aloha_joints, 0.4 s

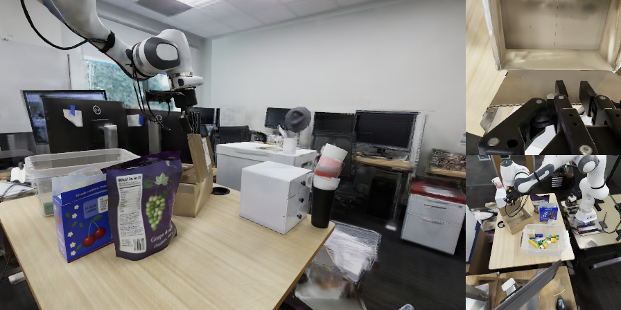R joints 28 22 -32 -97 4 124 59, 683 -34 233, 11 -16 -98, 88 47 2, 22. Camera 126 -591 351, 80 56 -21, 58 -82 4
[0.488, 0.392, -0.567, -1.701, 0.077, 2.166, 1.027, 0.25]

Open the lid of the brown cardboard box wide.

[0.324, 0.518, -0.511, -1.503, 0.217, 2.017, 0.849, 0.25]
